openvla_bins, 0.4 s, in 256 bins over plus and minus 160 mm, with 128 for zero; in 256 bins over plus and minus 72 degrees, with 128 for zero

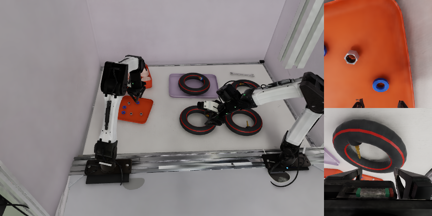R 225 47 1158, -57 37 74, -13 84 -52, 64. L -137 -56 1324, 0 72 70, 47 -61 63, 33. Camera 939, 0 -71 -71

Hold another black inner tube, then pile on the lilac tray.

125 153 126 134 117 114 181 128 128 128 128 128 128 95
